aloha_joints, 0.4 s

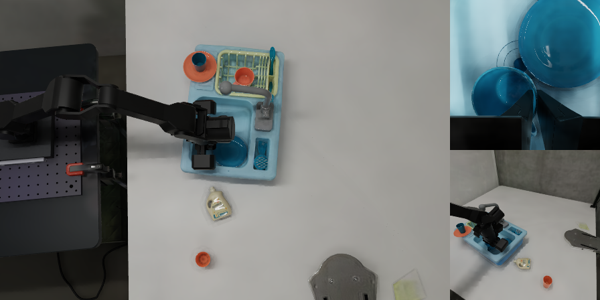R joints -7 141 98 -34 -8 0, 497 -38 82, 24 11 -96, -9 -99 -13, 2. Camera 519 -348 1207, 1 24 -97, 100 -8 -1
[-0.124, 2.461, 1.708, -0.590, -0.140, -0.005, 0.02]

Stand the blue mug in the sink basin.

[-0.124, 2.462, 1.697, -0.574, -0.141, -0.005, 0.16]
